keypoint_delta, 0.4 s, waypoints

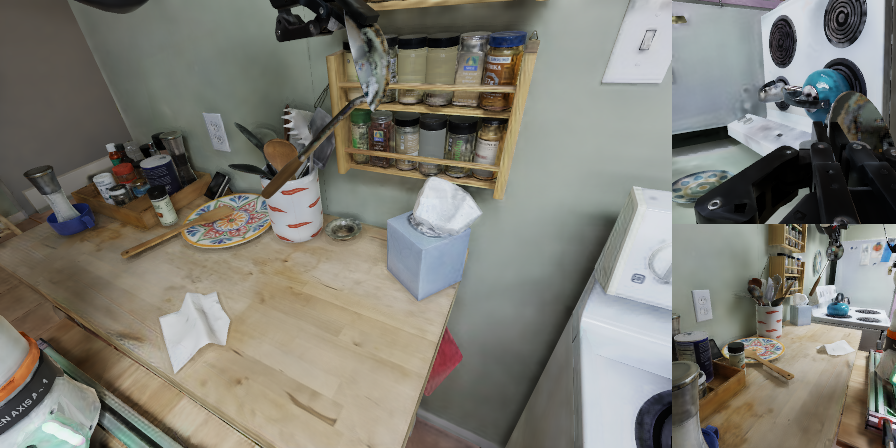R 19 22 340, 65 51 -57, -41 86 30, 7. Camera 513, -5 58 81, 100 8 0

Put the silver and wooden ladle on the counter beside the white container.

R541650487436567505431545504
